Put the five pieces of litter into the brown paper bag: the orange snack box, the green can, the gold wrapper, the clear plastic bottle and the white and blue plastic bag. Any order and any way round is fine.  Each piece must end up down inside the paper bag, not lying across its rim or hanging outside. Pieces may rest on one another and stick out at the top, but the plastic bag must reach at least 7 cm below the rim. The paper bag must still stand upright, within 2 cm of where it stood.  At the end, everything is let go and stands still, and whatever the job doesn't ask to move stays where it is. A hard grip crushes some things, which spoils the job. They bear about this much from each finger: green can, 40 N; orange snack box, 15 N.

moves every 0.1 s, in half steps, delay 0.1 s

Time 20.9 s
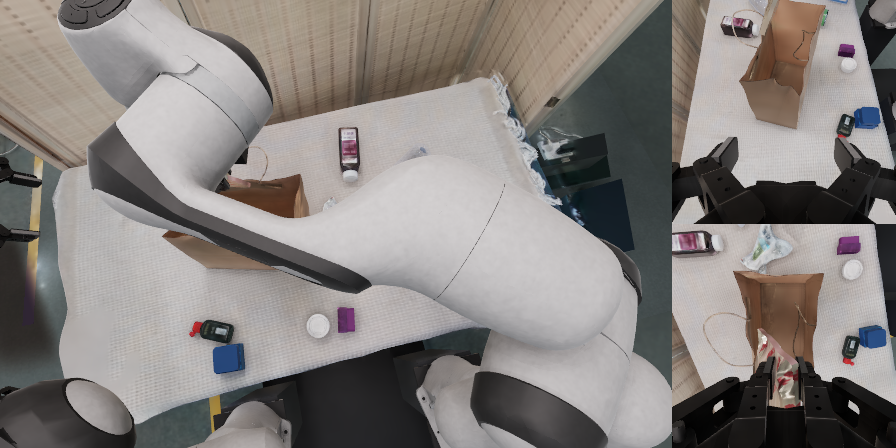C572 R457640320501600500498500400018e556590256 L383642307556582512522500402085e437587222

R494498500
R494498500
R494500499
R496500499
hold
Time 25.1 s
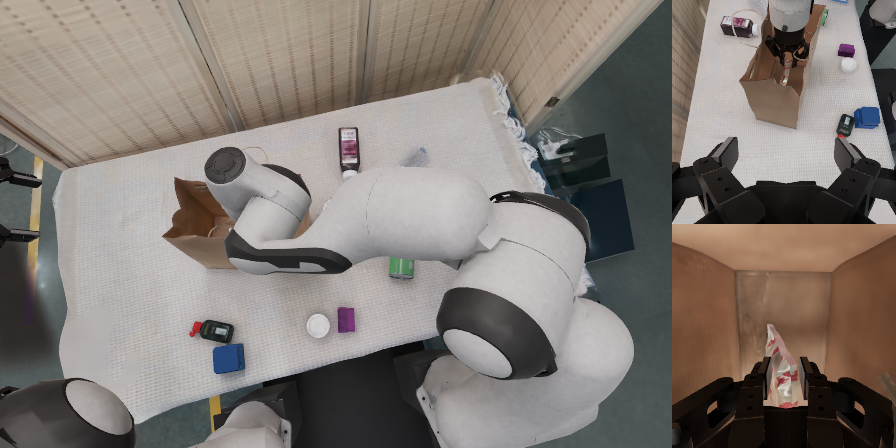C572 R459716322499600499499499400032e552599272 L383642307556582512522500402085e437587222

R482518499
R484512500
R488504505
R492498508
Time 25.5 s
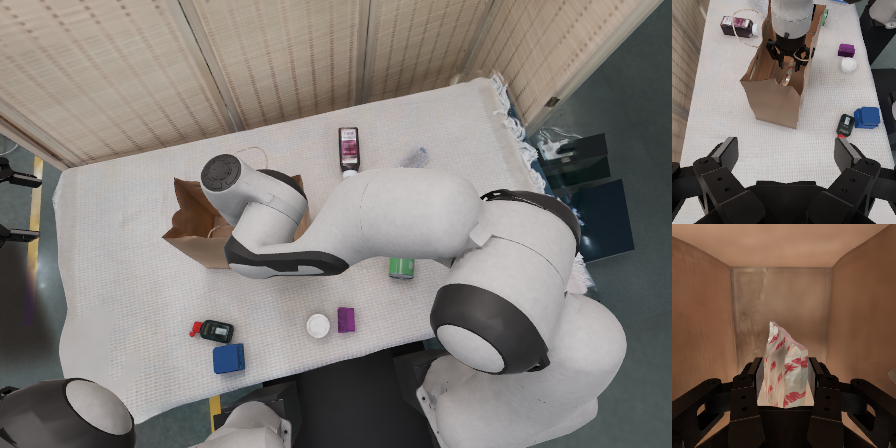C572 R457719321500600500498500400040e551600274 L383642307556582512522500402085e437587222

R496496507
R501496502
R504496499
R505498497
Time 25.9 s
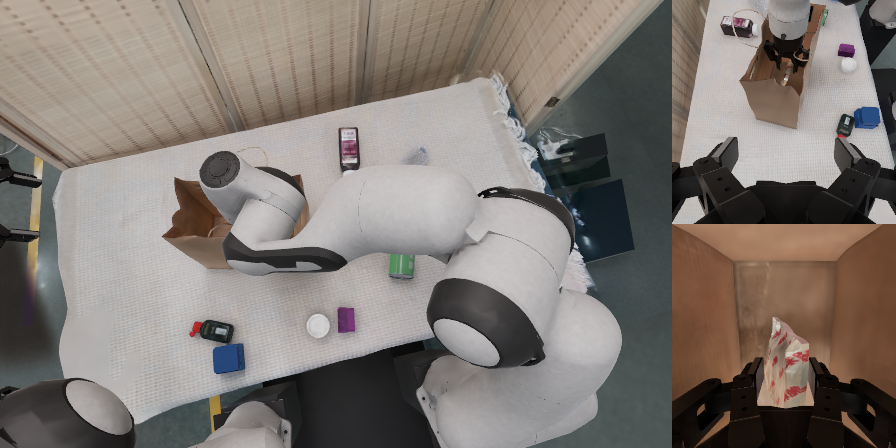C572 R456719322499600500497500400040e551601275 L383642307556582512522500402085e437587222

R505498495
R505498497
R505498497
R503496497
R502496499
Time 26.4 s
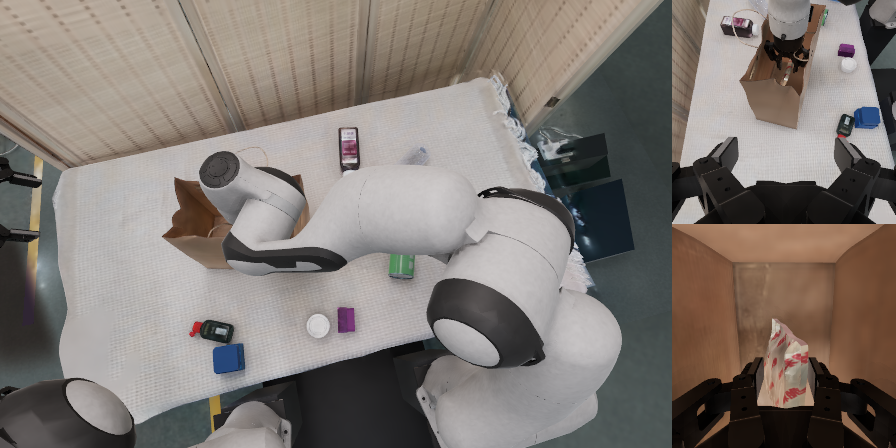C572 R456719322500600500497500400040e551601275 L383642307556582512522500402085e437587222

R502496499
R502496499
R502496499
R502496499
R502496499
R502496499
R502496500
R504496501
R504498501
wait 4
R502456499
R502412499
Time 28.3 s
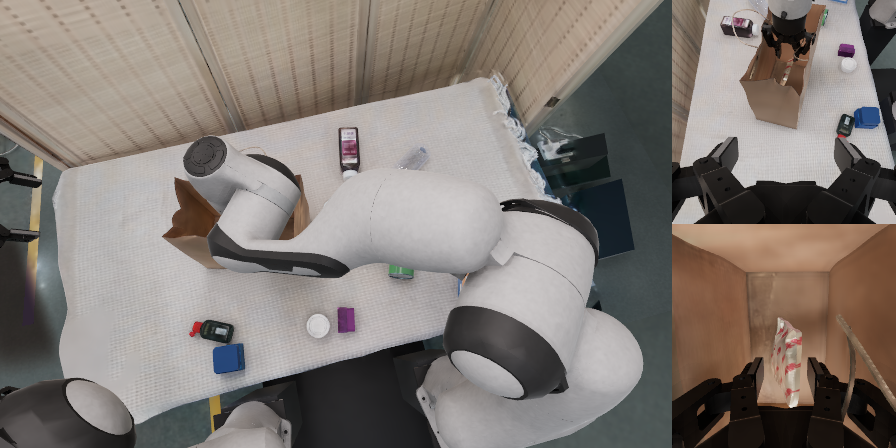C572 R457702323502600502496502400040e553596267 L383642307556582512522500402085e437587222

R505350495493496504500
R512358501493496504500
R528388513490488508500
R542412521489480512500
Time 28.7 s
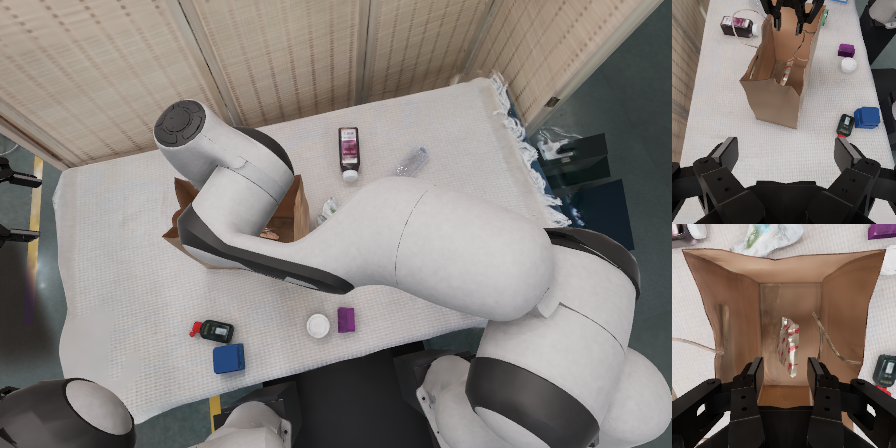C572 R459679323503600504497504400040e556590257 L383642307556582512522500402085e437587222

R548444523487468517500
R550466523486458521500
R552480522488452522500
R557490521490448522500
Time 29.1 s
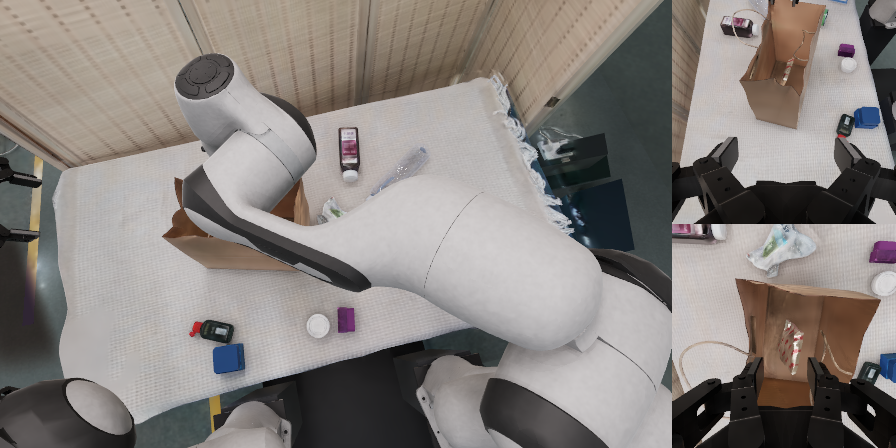C572 R467669328497600499512500401040e560588252 L383642307556582512522500402085e437587222

R561494522492448523500
R564494525494448525500
R569496530494448525500
R570498532495448528500
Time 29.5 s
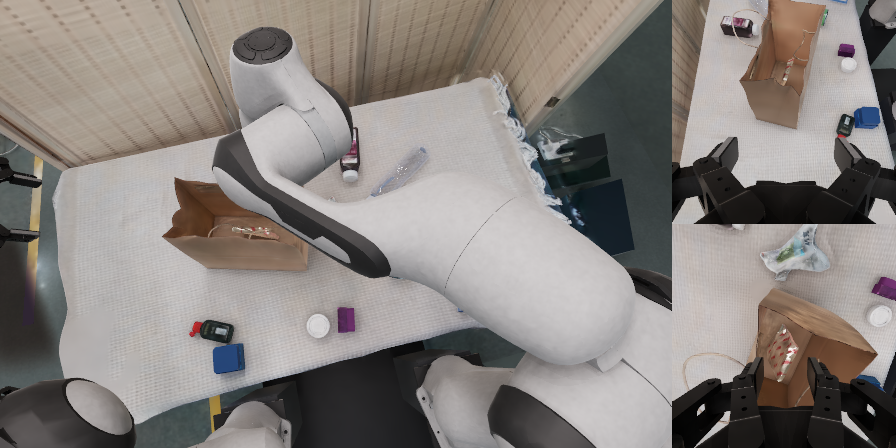C572 R477668332490599493538497407040e562586248 L383642307556582512522500402085e437587222

R570502532493448527500
R567504529493448527500
R561510526493448527500
R554512524493448527500
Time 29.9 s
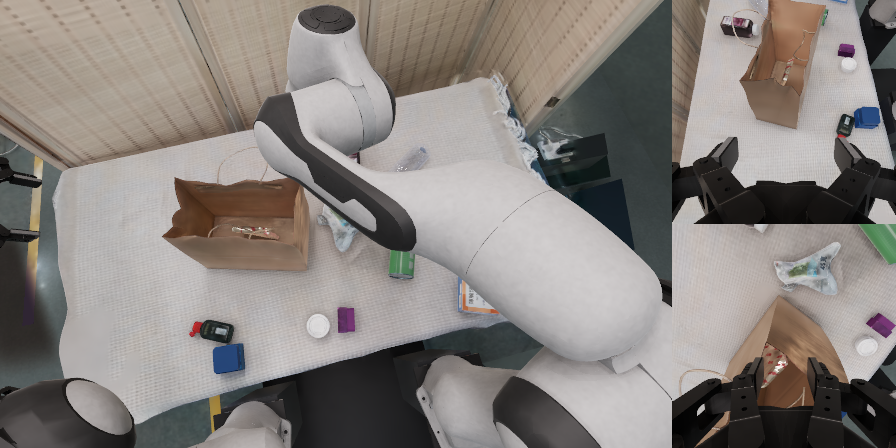C572 R489668338483598487561500421040e565586247 L383642307556582512522500402085e437587222

R546520522493448527500
R538526522491448527500
R527538523491446529532
R520546528488446530532
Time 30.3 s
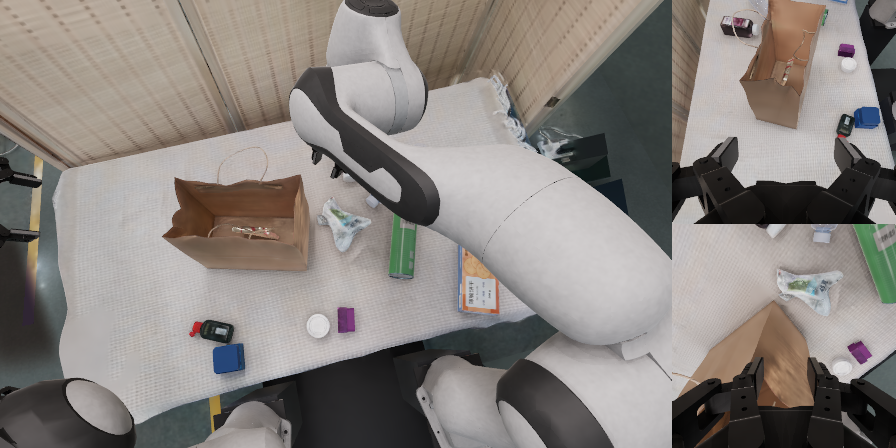C572 R501671341481596480581504442041e567586250 L383642307556582512522500402085e437587222

R511556530488446532531
R506560533486448531519
R498564532485448533507
R494566533488448532500
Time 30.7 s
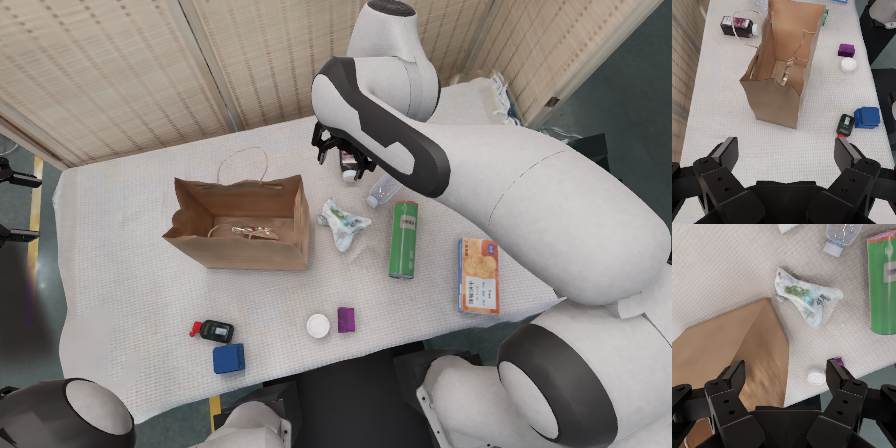C572 R506680343479593470593510465072e569588257 L383642307556582512522500402085e437587222

R490574532488446532500
R490580532490446531500
R490588531491446527500
R490594531492446525500
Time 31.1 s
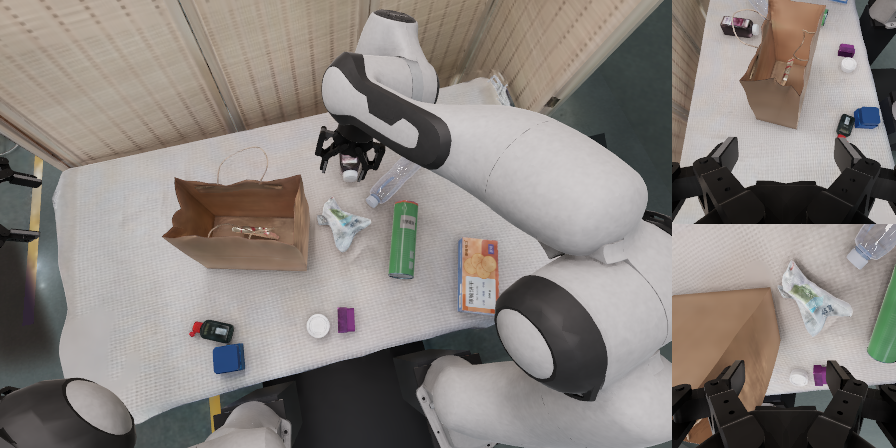C572 R507689345477589461597519486072e570592267 L383642307556582512522500402085e437587222

R486598530492444525500
R482598529491444527500e496576606
R480600530491444527500e492582605
R480600530492444525500
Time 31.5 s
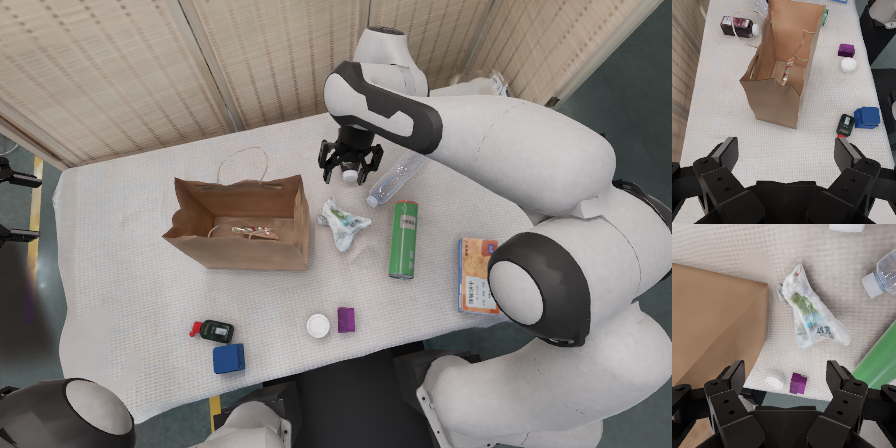C572 R508703346480585451594530514072e572600280 L383642307556582512522500402085e437587222

R482576529493460519500
R483570527494464517500
R485564525496466517500
R488562524496466516500
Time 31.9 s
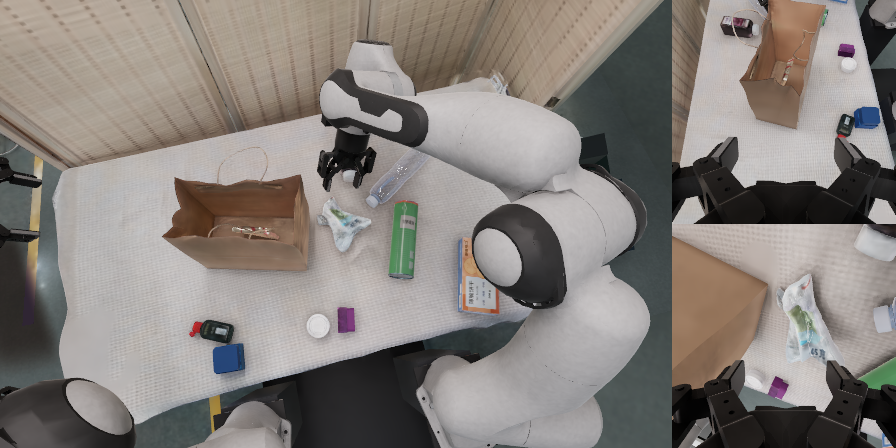C572 R507713348484582445588537530072e571607289 L383642307556582512522500402085e437587222

R488550522497474514500
R486548521497476512500
R486544521497478512500
R489542520497480512500
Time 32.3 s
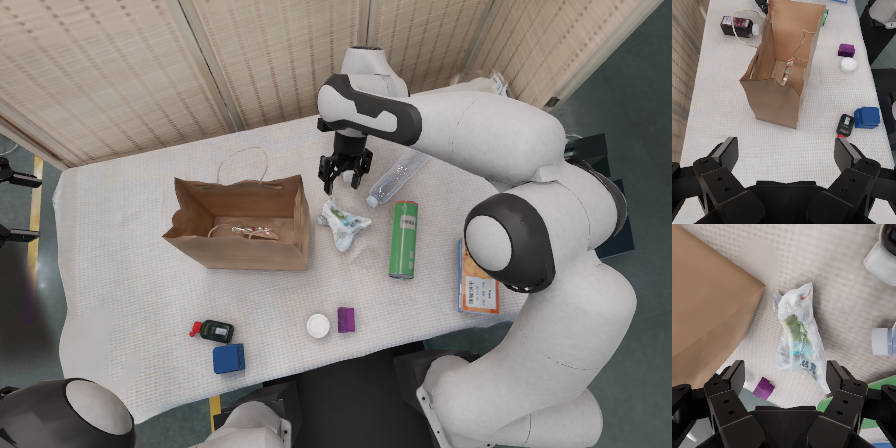C572 R507719348487581443582541540072e570612293 L383642307556582512522500402085e437587222

R487540517498482510500
R489540518498482510500
R489538518498484510500
R487538517498484510500
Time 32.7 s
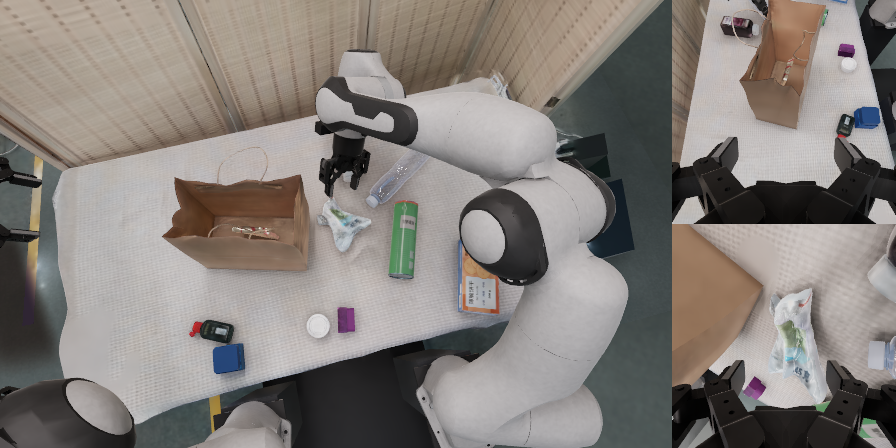C572 R507721349489581442579543544072e570615295 L383642307556582512522500402085e437587222

R487536517498484510500
R490532516498488508500
R488526515499492506500
R490522514499494506500
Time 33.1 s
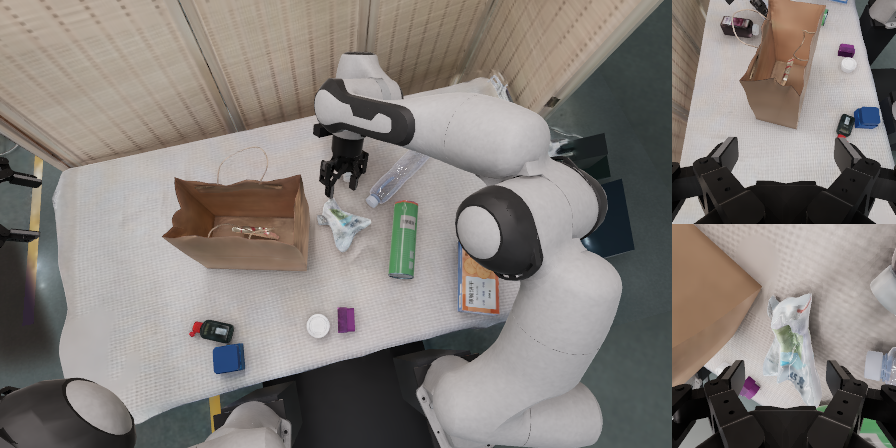C572 R507724349490580441576545548072e570617297 L383642307556582512522500402085e437587222

R490518514499494506500
R490518514499494504500
R491518512499494504500
R491518512499496504500
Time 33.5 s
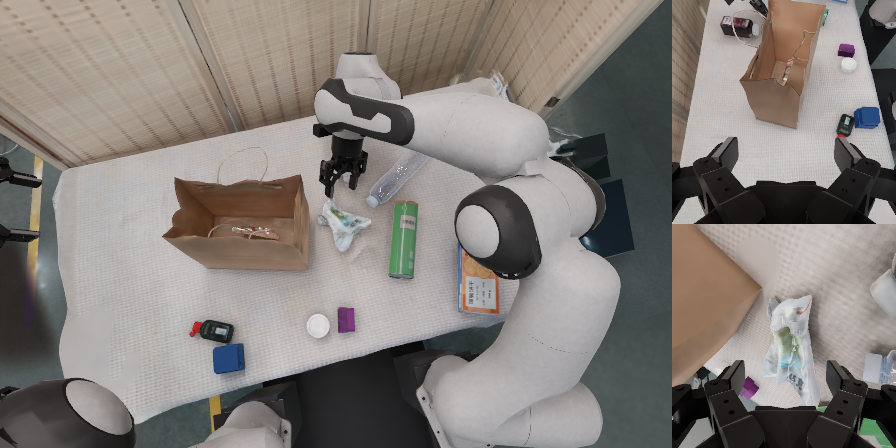C572 R507724350490580441575545549072e569618297 L383642307556582512522500402085e437587222

R492514508
R497508505
hold
R502496500
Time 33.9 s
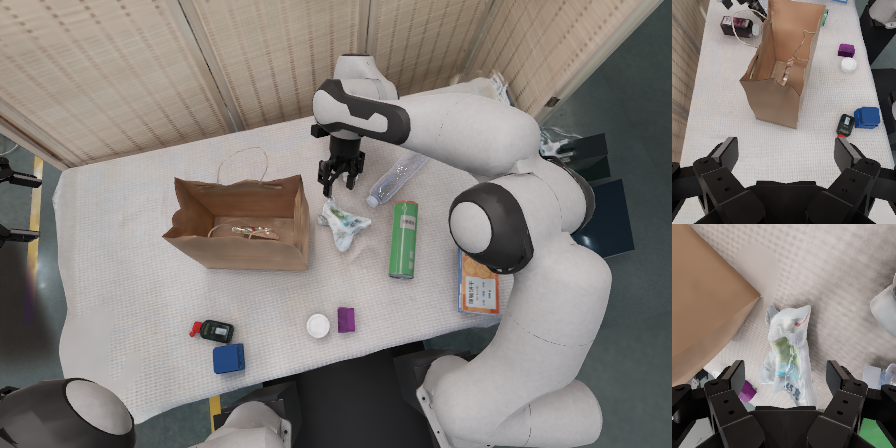C572 R506727351490579440573547549072e569620299 L383642307556582512522500402085e437587222

R502494499
R500494498
R501494496
R501496496
R501496496
R503496497
R503496497
R503496497
R499520479
R495546464
R493562455
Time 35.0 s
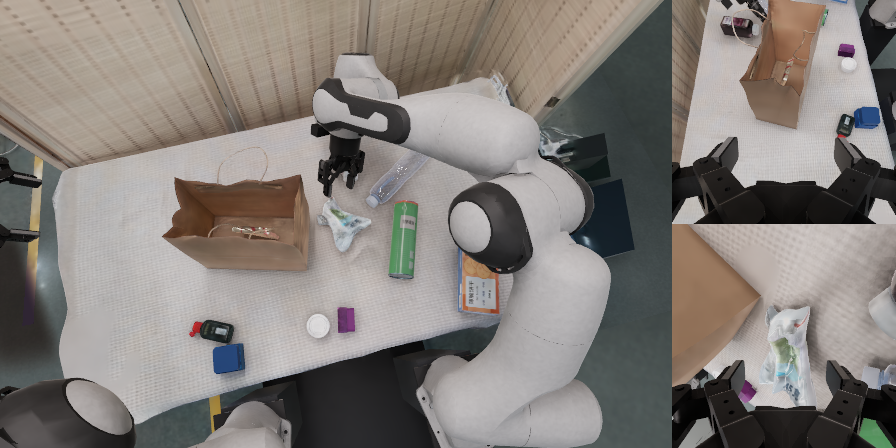C572 R505727351490579440573547549072e568621299 L383642307556582512522500402085e437587222

R492570452
R491566454
R492562459
R493560463
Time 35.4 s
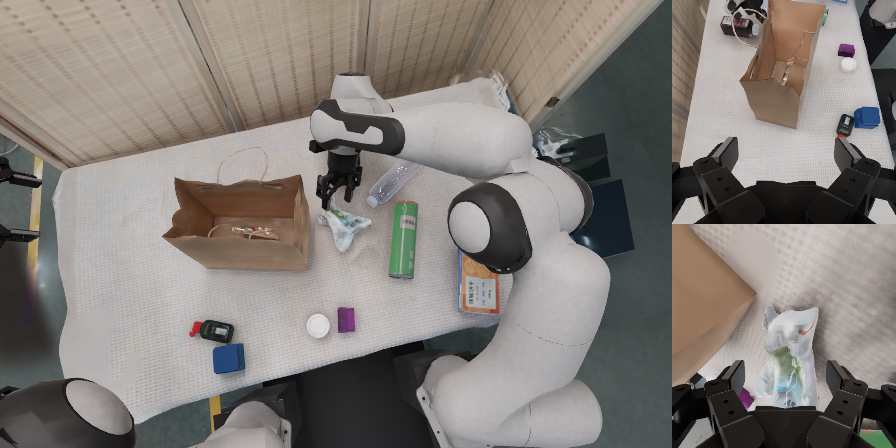C572 R504736344490579439573547549072e568621299 L383642307556582512522500402085e437587222

R496546476
R497532487
R497520497502502500460
R497514503502502500460
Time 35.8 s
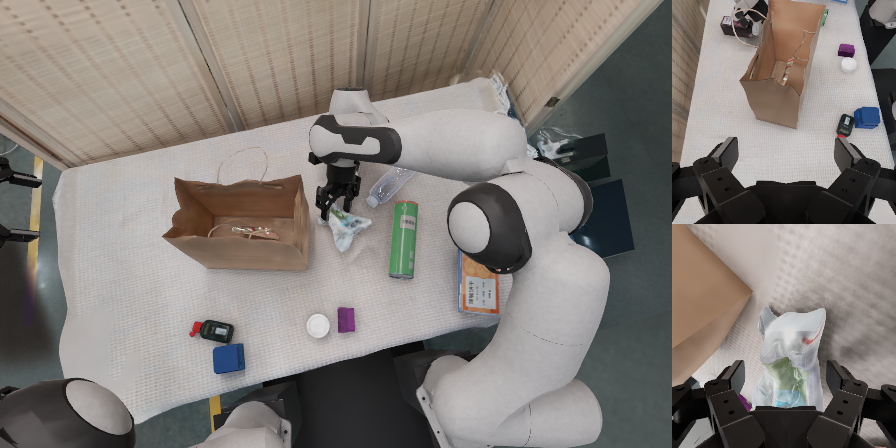C572 R504741340491579439573547550071e568621299 L383642307556582512522500402085e437587222

R497514503502502500460
R497514503502502500460
R497514503502502500460
R497514503502502500460
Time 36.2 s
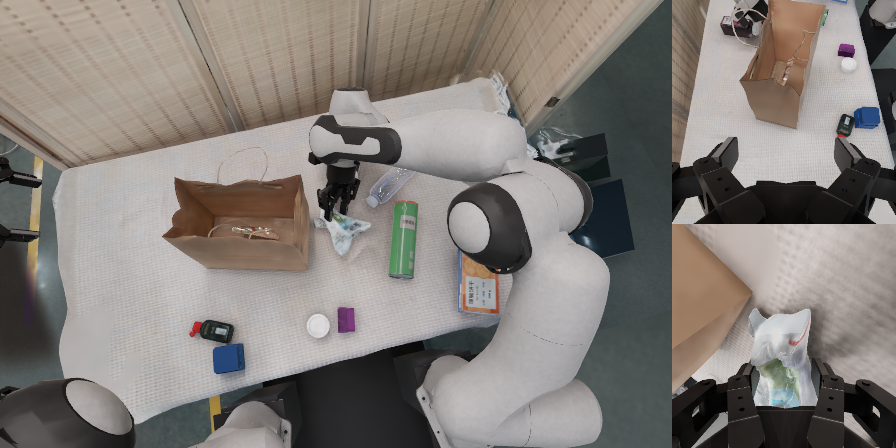C572 R504741340491579439573547550046e568621299 L383642307556582512522500402085e437587222

R497512503502502500460
R498512501
R500512502
R500510502
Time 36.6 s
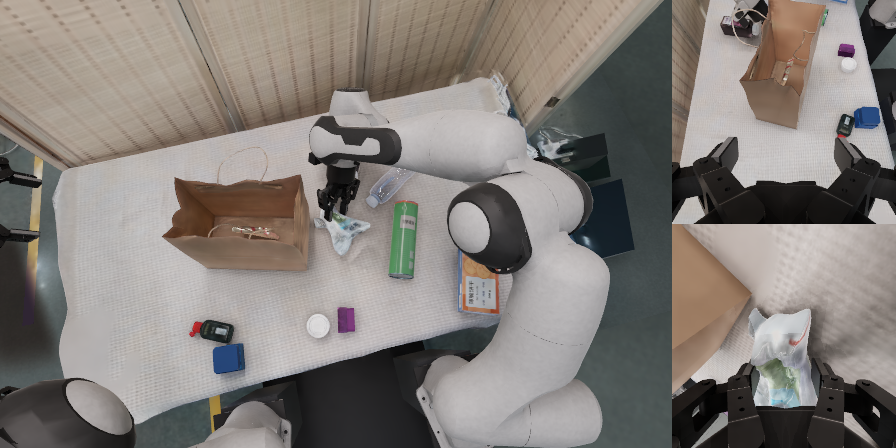C572 R504741340490579440573547550046e568621299 L383642307556582512522500402085e437587222

R500506502
R510462501
R521420497
R527386492499508498490
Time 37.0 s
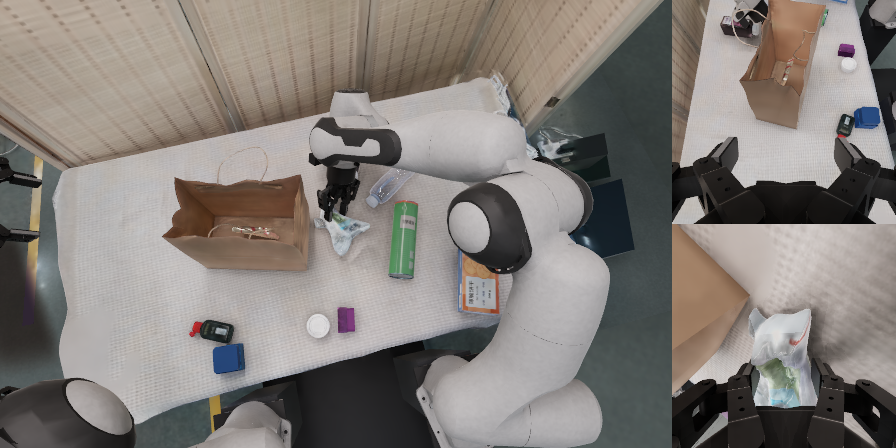C572 R504742340490580441573546550045e568620299 L383642307556582512522500402085e437587222

R533356486500516494490
R530346472499530489490
R524348461497544487490
R523354450498550485490
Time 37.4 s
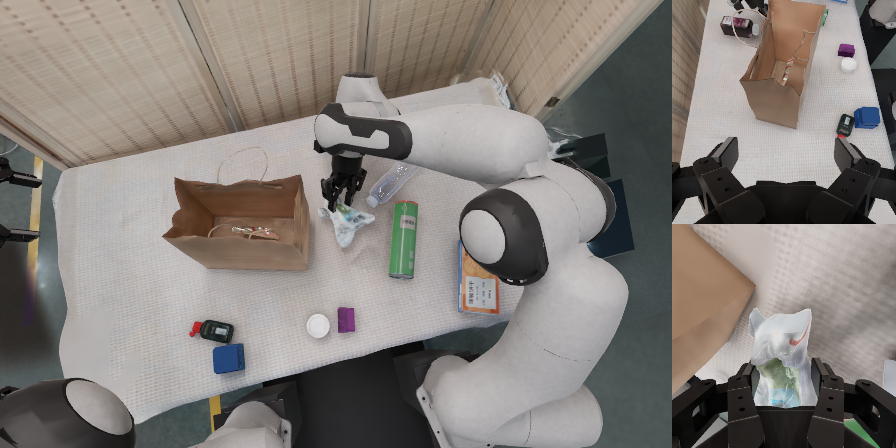C572 R507729343488582444578542546045e570613293 L383642307556582512522500402085e437587222

R522362446496554483490
R521362443498556483490
R519362443498556483490
R517362442498556483490
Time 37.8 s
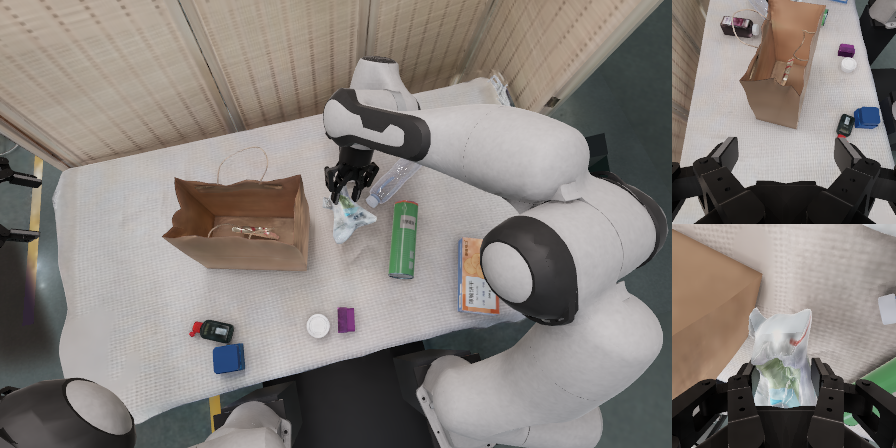C572 R510713341482584449591534525045e572601281 L383642307556582512522500402085e437587222

R517362442500556484490
R517362440498556483490
R518362438498556483490
R516366438498556483490
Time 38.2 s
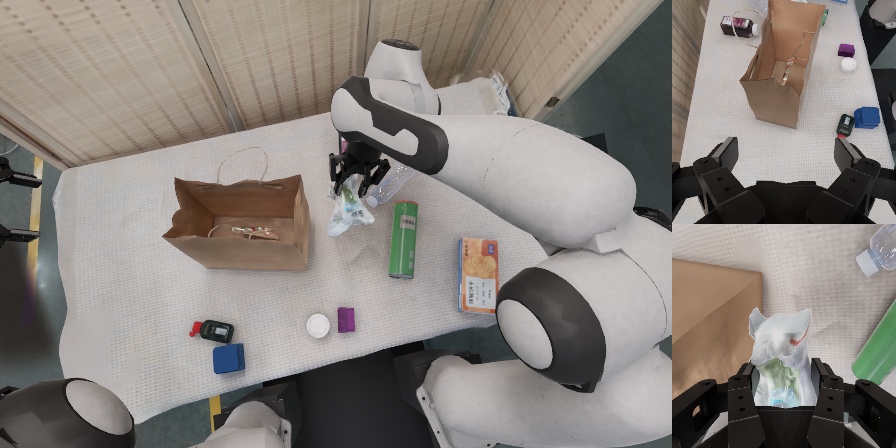C572 R512696338477588458597525500045e571591265 L383642307556582512522500402085e437587222

R516368438498556483490
R508376438498556485490
R501384440498556485490
R488396441500556485490
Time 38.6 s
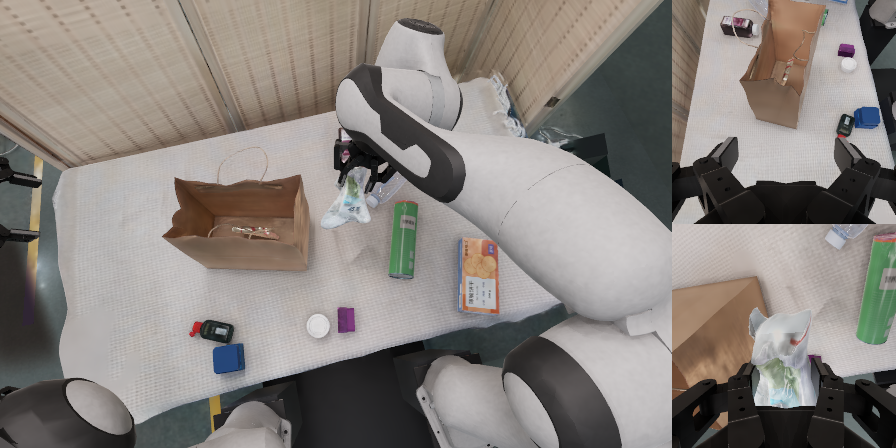C572 R514680335476591467595516475045e569586249 L383642307556582512522500402085e437587222

R479404443500556485490
R465416442497556487490
R453426441497556487490
R441438441497554487490
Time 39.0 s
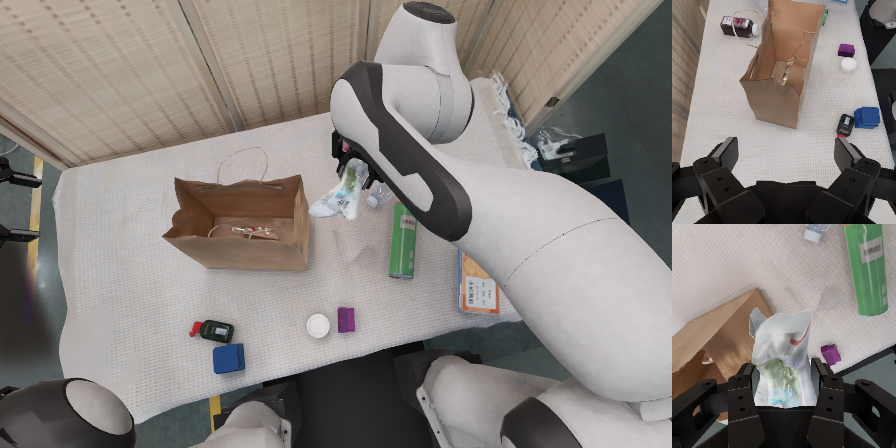C572 R512667333476594477586510450045e566584237 L383642307556582512522500402085e437587222

R430446443498554485490
R418454450500554485490
R408460456500554485490
R401468460500554485490
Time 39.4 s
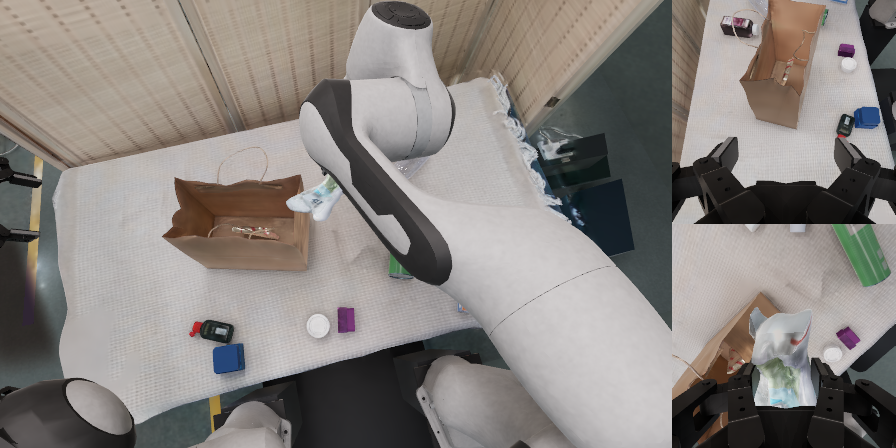C572 R503661329479597485570504429045e563584230 L383642307556582512522500402085e437587222

R400476464500552485490
R427482471499538487490
R432488476498536485490e494500515
R428490482498538485490
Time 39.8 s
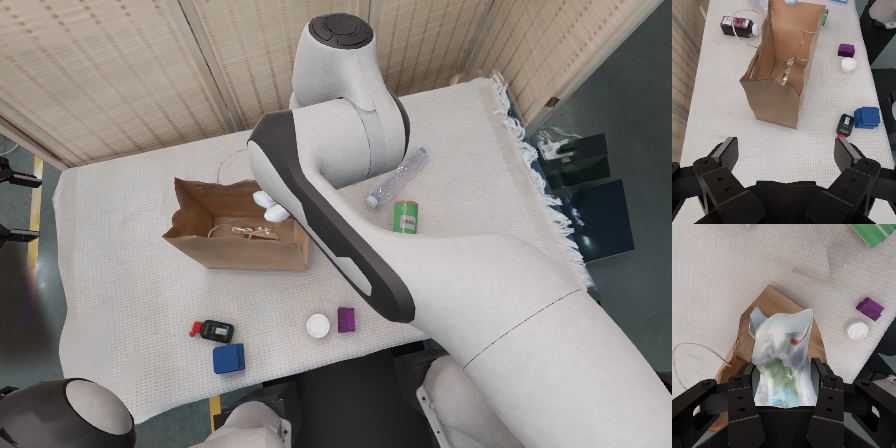C572 R488658326482598492551503414045e561585228 L383642307556582512522500402085e437587222

R438494484495532486490
R422494482495534488490
R412496482493538486490
R424496483495532488490
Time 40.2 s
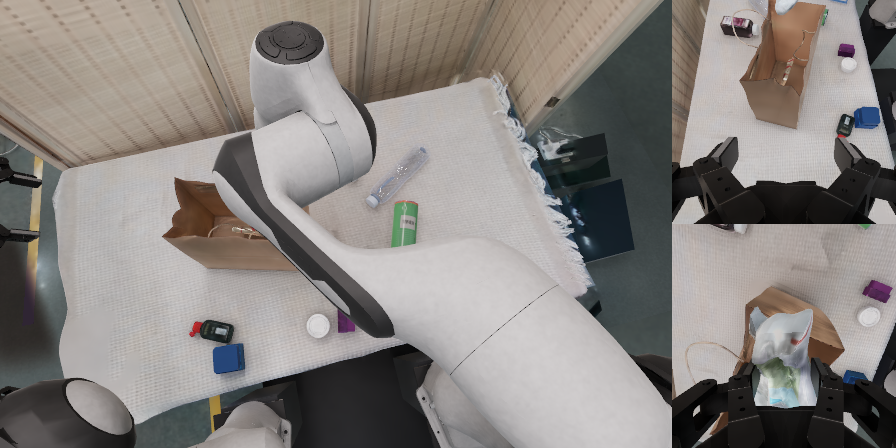C572 R480657325487599498535502406045e560585231 L383642307556582512522500402085e437587222

R418496481492532490490
R423494485492532490490
R429494486492532490490
R445494482489524493490
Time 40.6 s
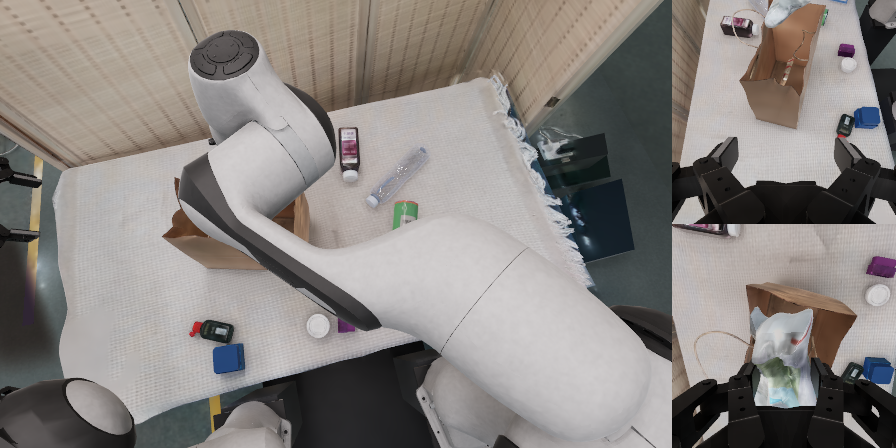C572 R469657325493600503519504402044e560586240 L383642307556582512522500402085e437587222

R454496480489520493490
R466496481490518491490
R470494480490518491490
R471492476490516491490
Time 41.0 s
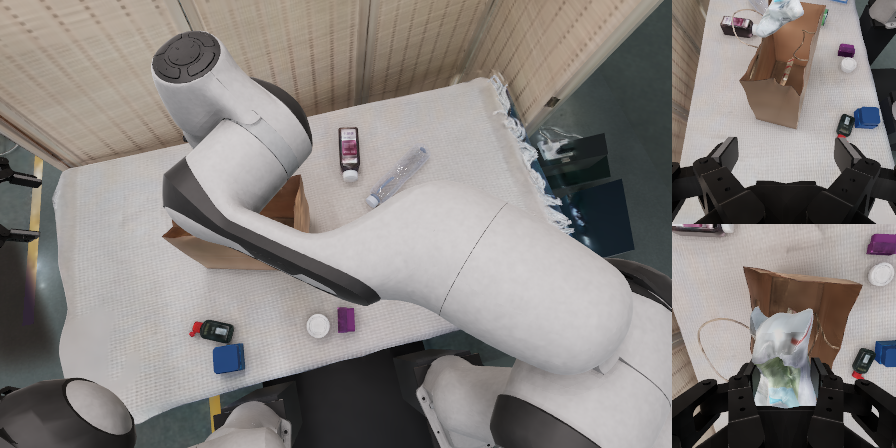C572 R461657325494600503509504400044e561587250 L383642307556582512522500402085e437587222

R475492475490514491490
R479490478492512490490
R483490479492512490490
R485490480492512490490
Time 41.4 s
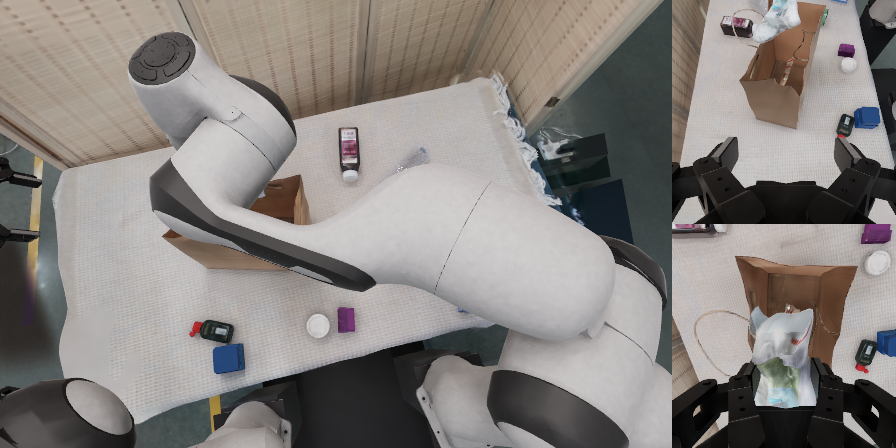C572 R457657324496600503502503400044e560589256 L383642307556582512522500402085e437587222

R488492482492510492490
R494492484494508492490
R502492486494506492490
R506492485494504492490
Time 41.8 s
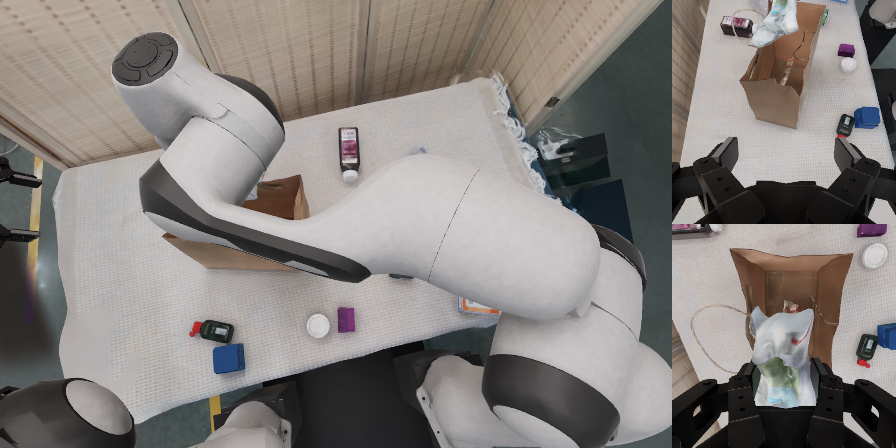C572 R454657324497600502499502400044e559591259 L383642307556582512522500402085e437587222

R508490484494504492490
R508490484494502492490
R508490484494502492490
R506492485495502495490
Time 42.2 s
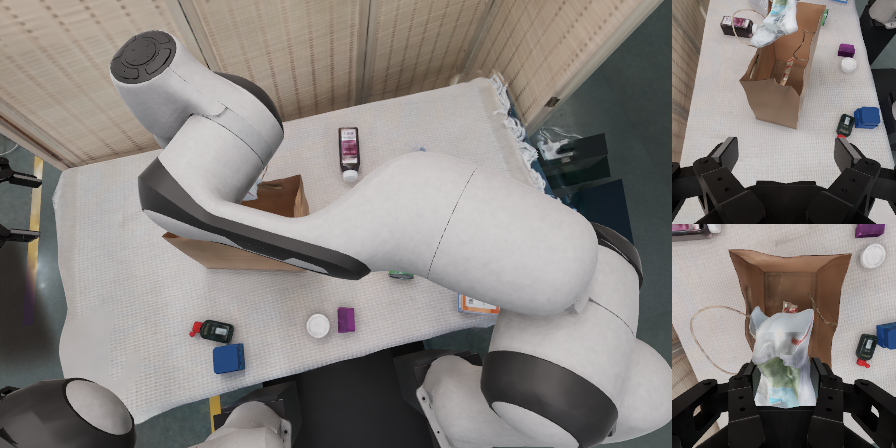C572 R454657324498600501498501400044e558591260 L383642307556582512522500402085e437587222

R505494489
R504500493
R503502495
R501502496
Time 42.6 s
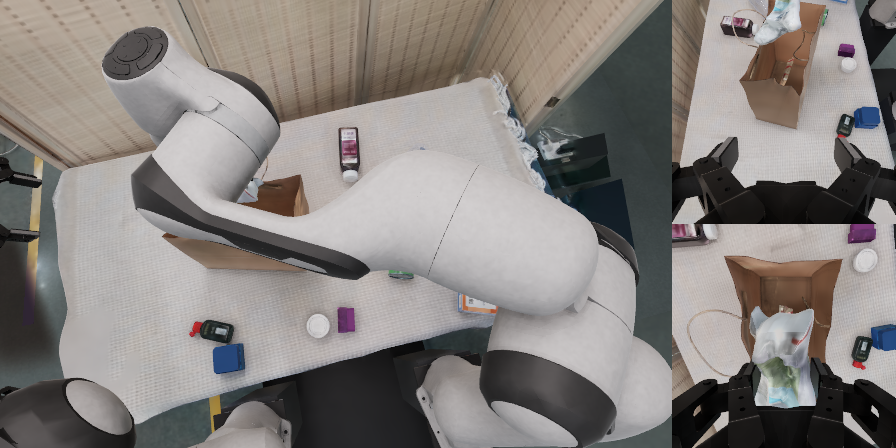C572 R455656322500600500497500400044e558591260 L383642307556582512522500402085e437587222

hold
hold
hold
hold
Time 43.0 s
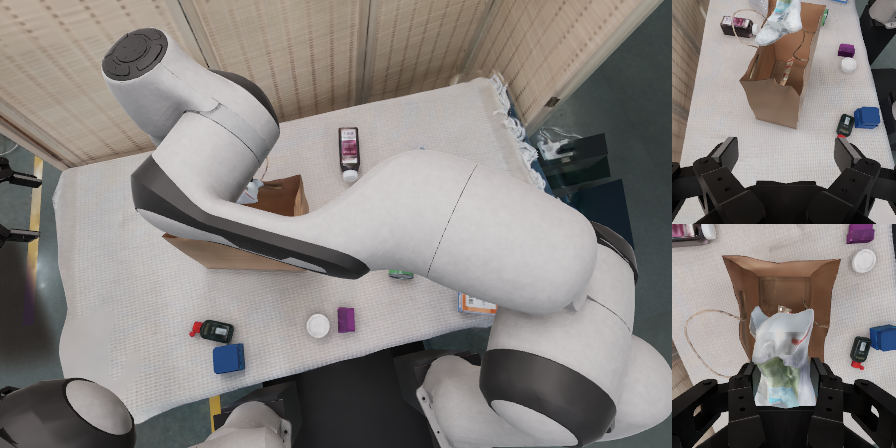C572 R455656322500600500498500400044e558591261 L383642307556582512522500402085e437587222

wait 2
R506530501
R510560501
R512576501
R513594499
R515602498
R515594500
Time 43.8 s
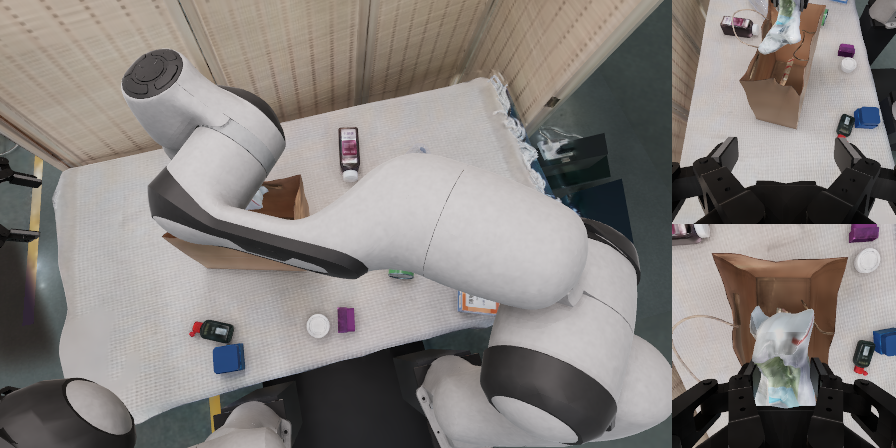C572 R456665322500600499498499400044e559591261 L383642307556582512522500402085e437587222

R518596503
R519598505
R518592509
R518594509
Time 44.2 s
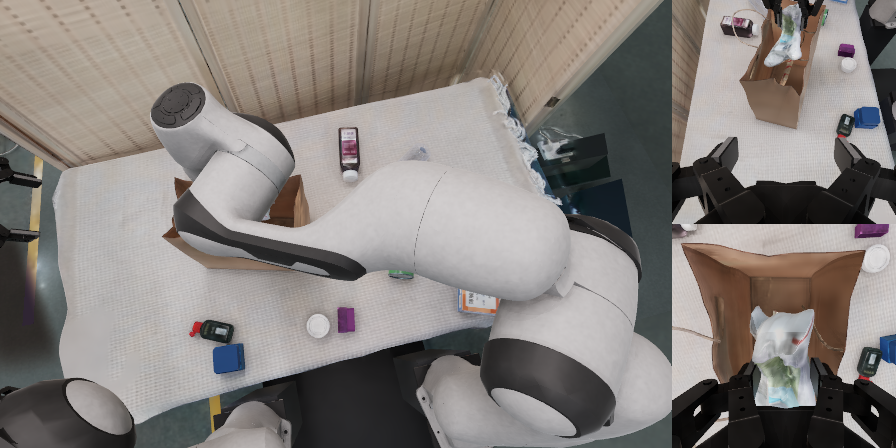C572 R457678321500600498498498400044e559592263 L383642307556582512522500402085e437587222

R516590508
R515582508
R513564507
R509554506
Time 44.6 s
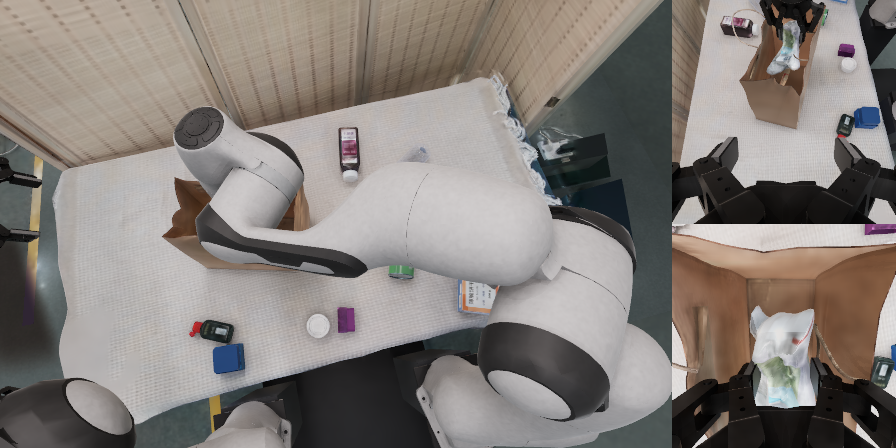C572 R459691321500600498498498400044e559593266 L383642307556582512522500402085e437587222

R505546505
R503538505
R502534499496502499490
R503528495490502499490
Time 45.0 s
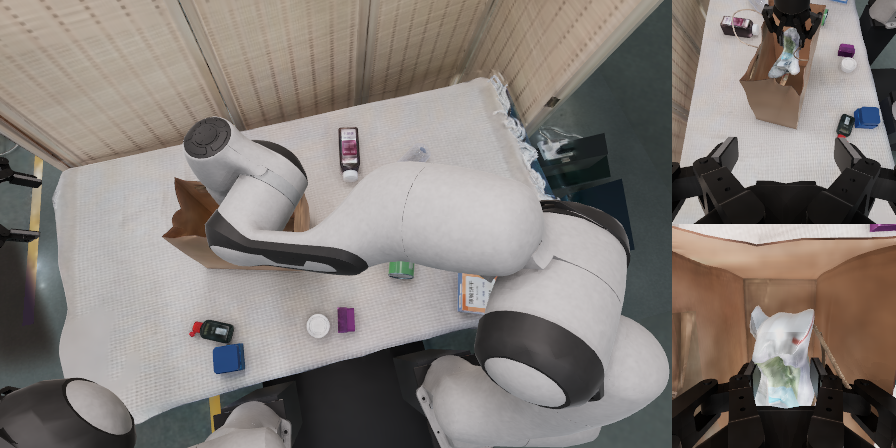C572 R460696320500600497498497400044e559594268 L383642307556582512522500402085e437587222

R503524495485502500490
R502522490481502501490
R501518488477502502490
R500514484473500501490
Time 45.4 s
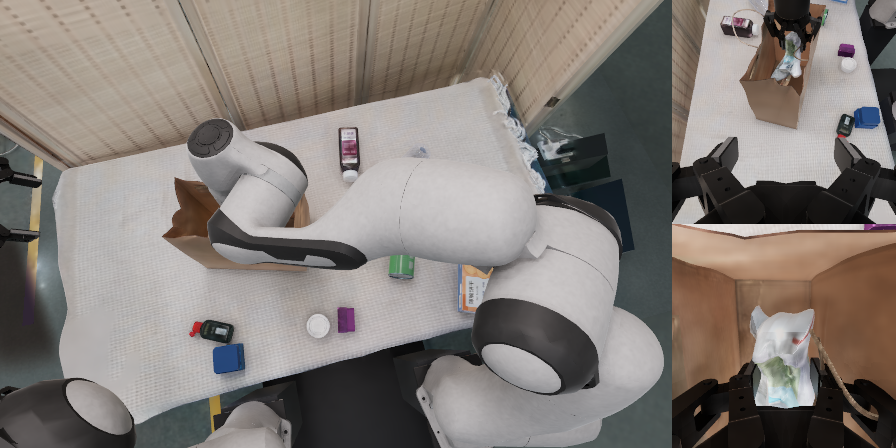C572 R460699319501600493497493400044e559595270 L383642307556582512522500402085e437587222

R499508487479500503490
R498504493483498504490
R497502495488498505490
R499500496491498504490e495498495
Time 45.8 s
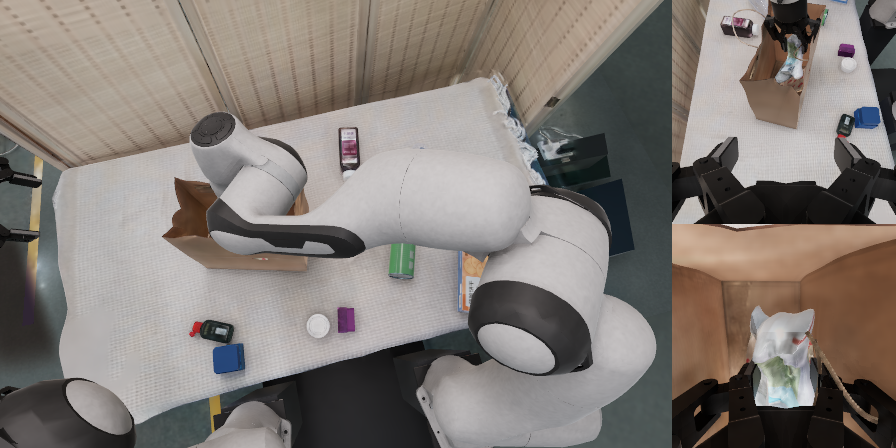C572 R460700318501599486496486401044e559597273 L383642307556582512522500402085e437587222

R501498496493498504490
R501498496493496502490
R502496499
R502496499
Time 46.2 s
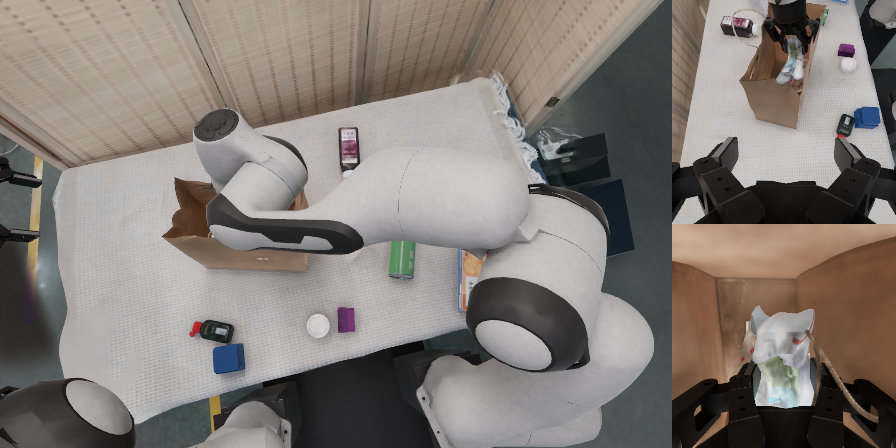C572 R460701317500598482497482402044e559598274 L383642307556582512522500402085e437587222

R502496499
R504496499
R506496500
R506496500
